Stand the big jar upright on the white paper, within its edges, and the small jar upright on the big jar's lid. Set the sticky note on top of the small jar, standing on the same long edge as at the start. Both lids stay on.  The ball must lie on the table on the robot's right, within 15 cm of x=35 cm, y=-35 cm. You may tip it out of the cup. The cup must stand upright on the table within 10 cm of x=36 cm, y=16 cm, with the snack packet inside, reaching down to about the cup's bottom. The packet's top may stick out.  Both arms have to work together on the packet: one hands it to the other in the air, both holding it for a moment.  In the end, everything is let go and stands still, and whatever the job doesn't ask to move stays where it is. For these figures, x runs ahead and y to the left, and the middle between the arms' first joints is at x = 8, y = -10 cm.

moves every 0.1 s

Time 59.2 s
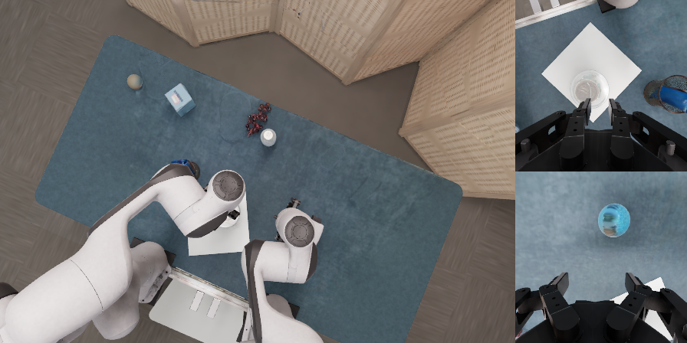C588 R522766224500600500460500408078e513633131 L468751237483597481427500568026e394633185

L487476522
L489479518
L490482515
L494492508
L497497503
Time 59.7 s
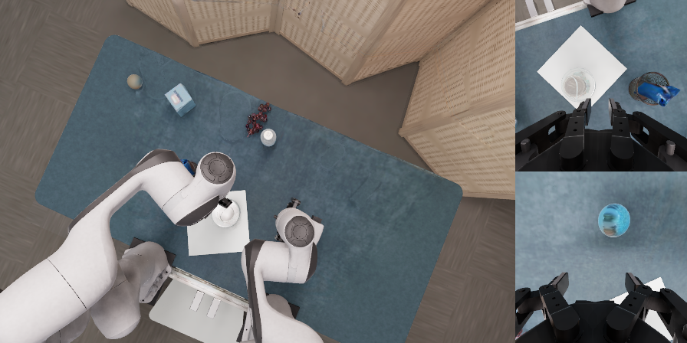C588 R522766224500600500460500408078e513633131 L464742244483597481427500568026e391634185

hold
hold
hold
hold
hold
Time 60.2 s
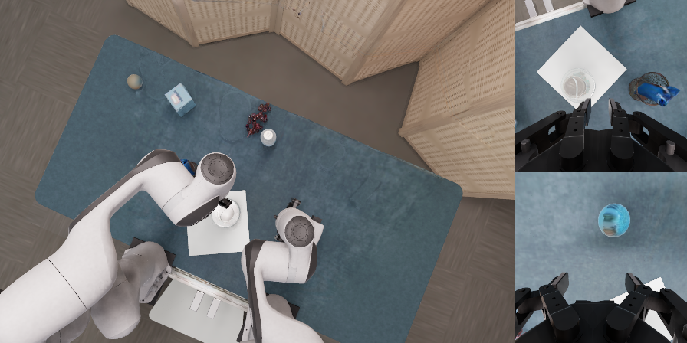C588 R522766224500600500460500408078e513633131 L464743244482597481427500569026e391634185

hold
hold
hold
hold
hold
